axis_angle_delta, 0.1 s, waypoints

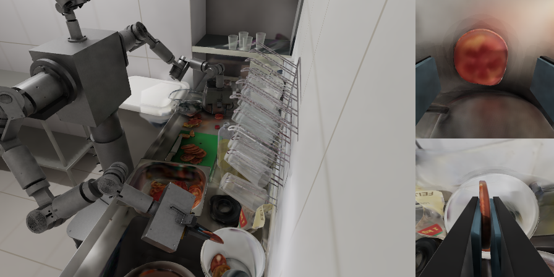R 619 -444 264, 84 7 -53, -3 -98 -18, 5. L 436 497 49, -1 0 -100, -96 -28 1, 75. Camera 726 -793 888, -21 75 -63, 96 27 0

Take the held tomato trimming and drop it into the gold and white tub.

right position: 0.3 0.0 -0.5; rotation: -0.45 -0.23 -0.87 0.1; gripper: 0.0
left position: 0.1 0.0 -0.3; rotation: -0.52 -0.80 -0.29 0.4; gripper: 6.7
